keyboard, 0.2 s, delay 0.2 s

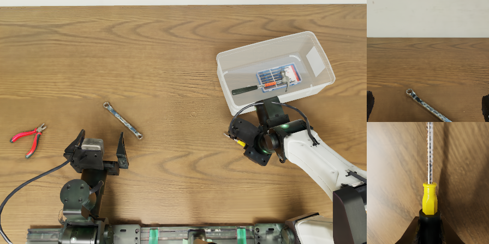R 197 874 224, -17 98 14, 49 -4 87, 16. L -199 742 219, 7 15 99, 100 1 -7, 94. Camera 904, 0 95 33, 100 0 0

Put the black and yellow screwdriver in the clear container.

R> d3 r45 w22 i2 q6 l2 x16
